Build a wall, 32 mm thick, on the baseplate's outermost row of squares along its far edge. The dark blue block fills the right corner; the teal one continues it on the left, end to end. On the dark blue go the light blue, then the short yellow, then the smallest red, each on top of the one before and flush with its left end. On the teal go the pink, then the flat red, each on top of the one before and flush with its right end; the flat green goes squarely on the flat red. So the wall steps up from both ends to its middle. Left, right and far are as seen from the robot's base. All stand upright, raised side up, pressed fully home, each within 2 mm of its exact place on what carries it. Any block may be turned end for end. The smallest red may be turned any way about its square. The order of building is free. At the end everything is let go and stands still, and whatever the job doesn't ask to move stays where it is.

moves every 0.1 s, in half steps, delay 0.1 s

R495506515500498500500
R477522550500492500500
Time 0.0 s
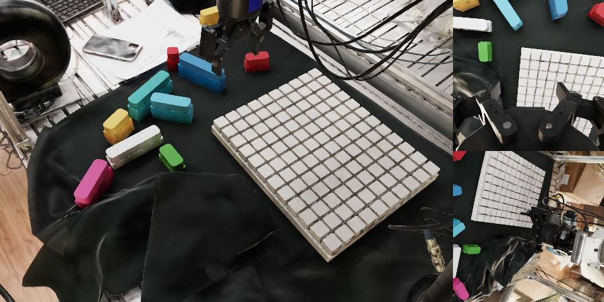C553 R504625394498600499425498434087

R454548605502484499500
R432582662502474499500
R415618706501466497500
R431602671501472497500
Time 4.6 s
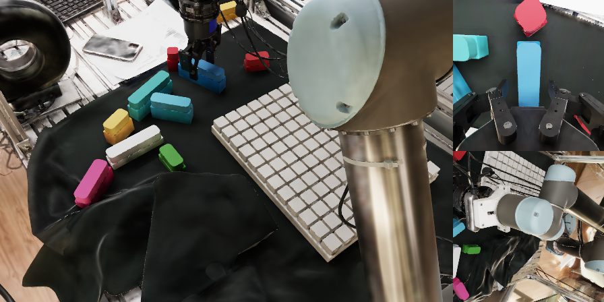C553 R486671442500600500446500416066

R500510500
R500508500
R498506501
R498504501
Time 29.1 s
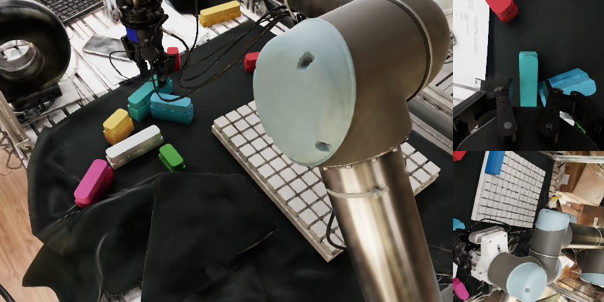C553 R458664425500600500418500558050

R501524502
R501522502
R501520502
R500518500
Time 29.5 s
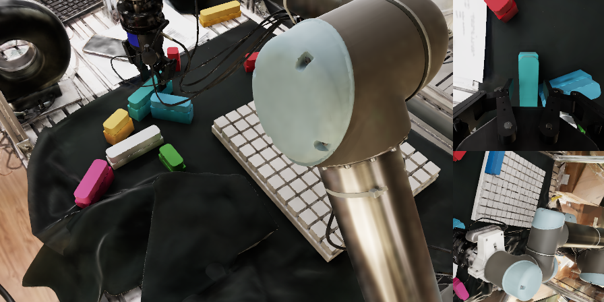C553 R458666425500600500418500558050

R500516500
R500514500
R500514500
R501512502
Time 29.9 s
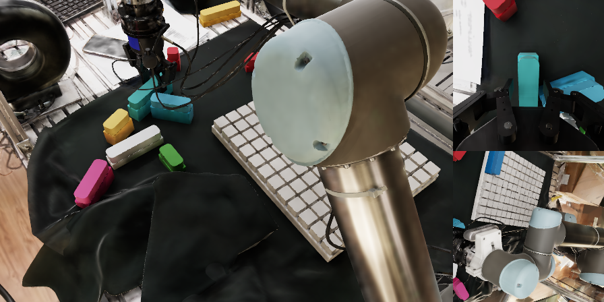C553 R458668425500600500418500558050

R501512502
R501510502
R501510502
R500508500
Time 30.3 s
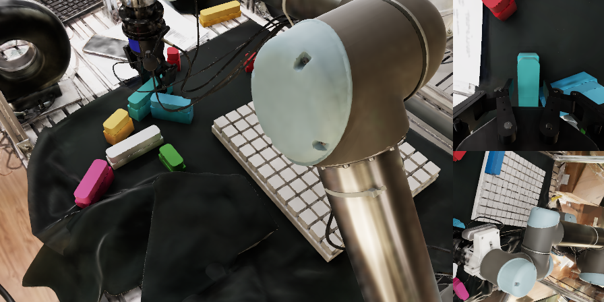C553 R458670425500600500418500558050

R500508500
R500508500
R500508500
R501508502
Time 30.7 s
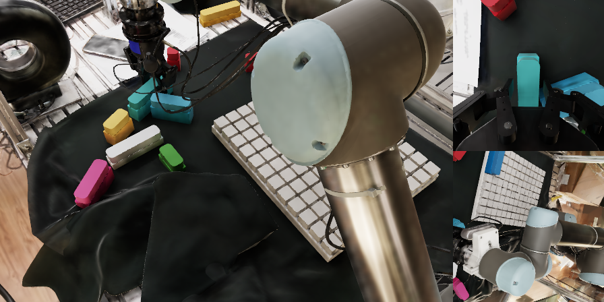C553 R458671425500600500418500558050

R501508502
R501508502
R501508502
R500506500
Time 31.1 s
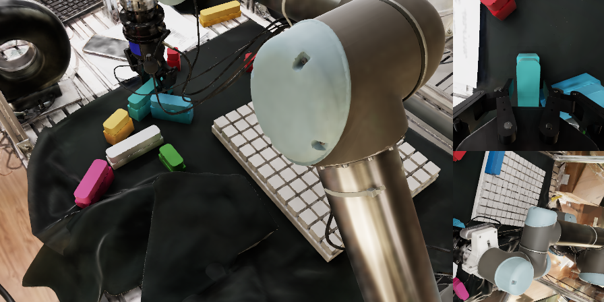C553 R458672425500600500418500558050

hold
hold
hold
hold
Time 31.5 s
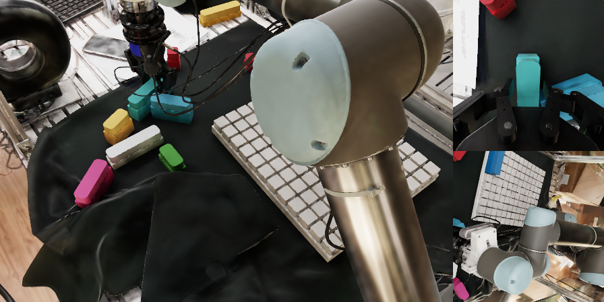C553 R458672425500600500418500558050

hold
R501500502500500500460
R501500502500500500460
R501500502500500500460
hold
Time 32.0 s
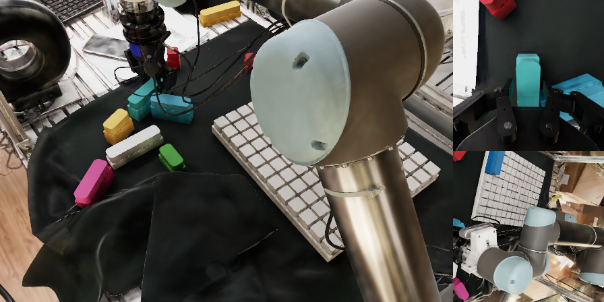C553 R458673425500600500418500558047

R500500500500500500460
R498500501500500500469
R498488501500500500469
R500476500500500500469
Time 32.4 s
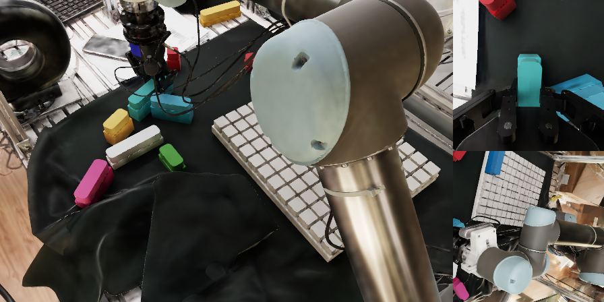C553 R458673425500600500418500558032

R500464500
R500456500
R500450500
R500446500
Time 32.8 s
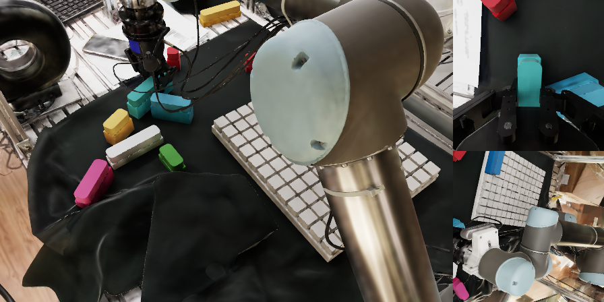C553 R458670425500600500418500558032

R500448500
R499448498
R499446498
R499446498
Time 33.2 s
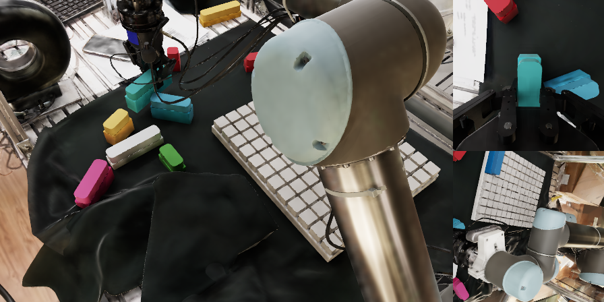C553 R458664425500600500418500558032

R499444498
R499444498
R499442498
R499448498
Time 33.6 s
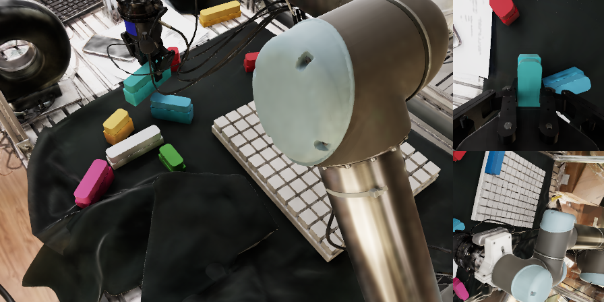C553 R458659425500600500418500558032

R499460498
R499470498
R499480498
R499486498
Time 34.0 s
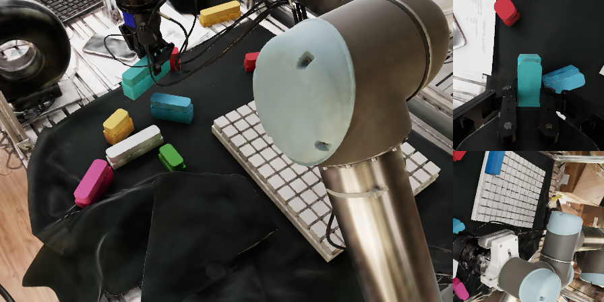C553 R458654425500600500418500558032

R499490498
R499492498
R500492500
R500494500
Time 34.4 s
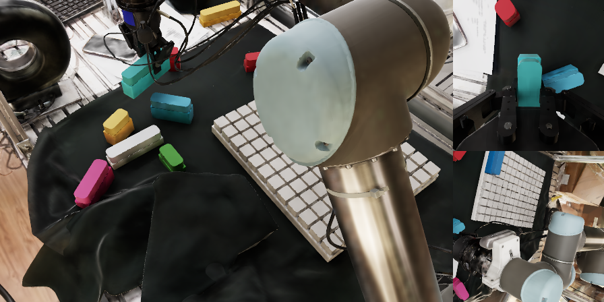C553 R458653425500600500418500558032

hold
hold
hold
hold
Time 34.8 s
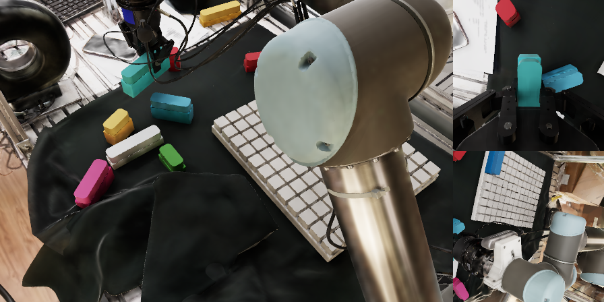C553 R458653425500600500418500558032

hold
R511502500500502500490
R540498505500506500490
R583496507500514500490
R635494510500520500490
R682494504500528500490
R719498491500534500490
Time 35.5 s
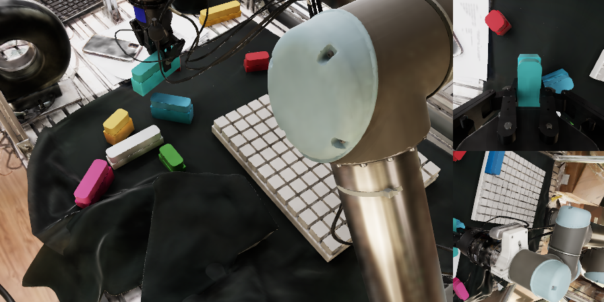C553 R466652426500600500421500561032

R743506474500538500490
R751516454500538500490
R745524437500538500490
R723530428500536500490
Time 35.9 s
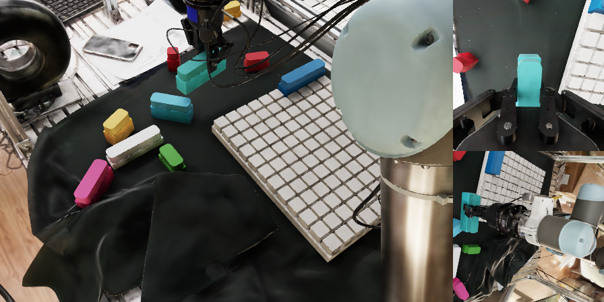C553 R494652424500600500431500572032

R689532427500530500490
R639528438500524500490
R591520457500516500490
R552514473500510500490
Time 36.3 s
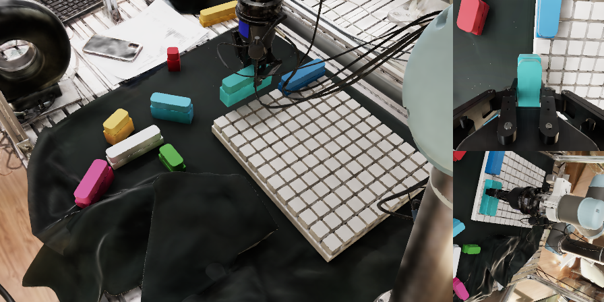C553 R517655416500600500440500580032

R527508486
R514506493
R508504497
R504502499
